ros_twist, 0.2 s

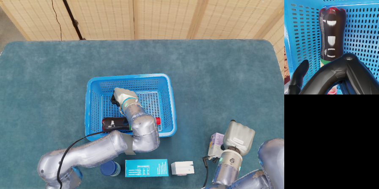R 357 -332 102, 26 23 -94, 89 -43 14, 67, tips -37 83 121, -50 139 130, -45 78 79, -57 79 65, -69 78 49. L 445 58 102, -35 -4 -94, 93 9 -35, 83, tips 19 76 133, 33 147 137, 36 77 86, 48 79 70, 62 79 57. Camera 214 -17 842, 39 1 -92, 2 -100 0

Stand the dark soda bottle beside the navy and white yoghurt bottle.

right_twist: {linear: {x: 0.001, y: 0.005, z: 0.006}, angular: {x: -0.16, y: -0.01, z: 0.49}}
right_gripper: {position: 0.075}
right_thumb: {thumb_x: 0.000, thumb_y: 0.000, thumb_z: 0.000}
right_index: {index_x: 0.000, index_y: 0.000, index_z: 0.000}
right_middle: {middle_x: 0.000, middle_y: 0.000, middle_z: 0.000}
right_ring: {ring_x: 0.000, ring_y: 0.000, ring_z: 0.000}
right_little: {little_x: 0.000, little_y: 0.000, little_z: 0.000}
left_twist: {linear: {x: -0.008, y: -0.001, z: -0.023}, angular: {x: 0.00, y: 0.00, z: 0.00}}
left_gripper: {position: 0.080}
left_thumb: {thumb_x: 0.000, thumb_y: 0.000, thumb_z: 0.000}
left_index: {index_x: 0.000, index_y: 0.000, index_z: 0.000}
left_middle: {middle_x: 0.000, middle_y: 0.000, middle_z: 0.000}
left_ring: {ring_x: 0.000, ring_y: 0.000, ring_z: 0.000}
left_little: {little_x: 0.000, little_y: 0.000, little_z: 0.000}
